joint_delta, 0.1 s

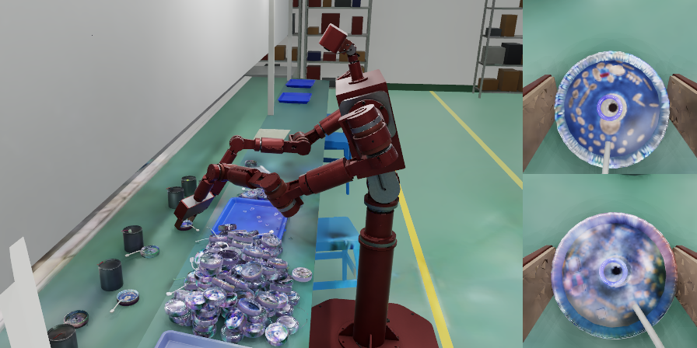R joints 162 -98 -98 -39 11 61 -17, 636 -126 14, 51 24 -82, 43 -90 0, 60. L joints 11 99 -17 -38 -44 49 -23, 647 98 19, 49 -26 -83, -48 -88 0, 61. Camera 122 1766 844, 13 -93 -34, -99 -14 0

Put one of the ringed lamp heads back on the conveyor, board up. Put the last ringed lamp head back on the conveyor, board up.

R500500500500500500500513 L502499501498501500498513
